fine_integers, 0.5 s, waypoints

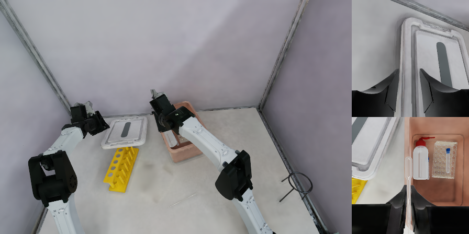R 480 27 207, 70 23 -67, 30 -95 -1, 6. L 583 346 107, 76 -9 -64, 18 -92 35, 35. Camera -76 -19 853, 68 -2 -73, -6 -100 -3
47976,2720,20668,-27247,-4084,-12015,589,58255,34624,10743,26026,4508,11839,3513

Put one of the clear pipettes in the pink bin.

57926,-4217,11640,-27014,-4281,-12374,0,58255,34625,10746,26027,4506,11840,3461
